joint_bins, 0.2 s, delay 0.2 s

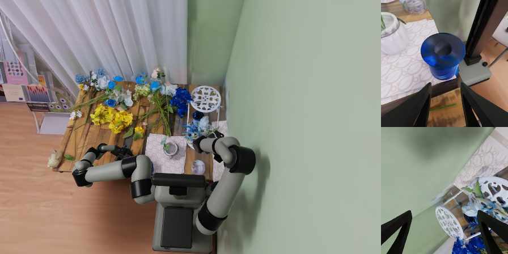R joints -140 24 -128 -125 -42 -25 -55, 313 -172 321, 56 -53 -64, -33 56 -76, 89. L joints -5 84 -35 -83 34 -57 -85, 235 329 120, -28 -78 -56, -94 33 1, 39. Camera -160 -37 1362, 46 1 -89, 6 -100 2

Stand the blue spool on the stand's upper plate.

128 128 128 128 128 128 128 255 132 115 131 135 114 129 134 226
